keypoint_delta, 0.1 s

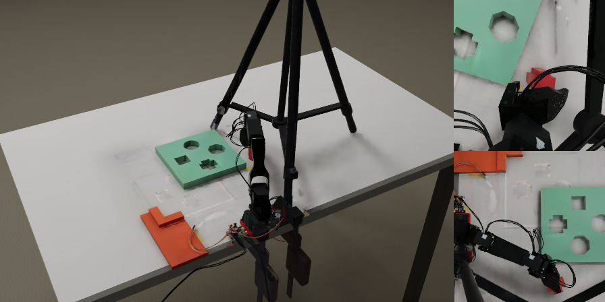R 56 803 1157, -4 95 32, 61 -23 76, 55. Camera 872, 0 59 81, 100 0 0

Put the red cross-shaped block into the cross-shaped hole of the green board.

R504500509503499497501504488
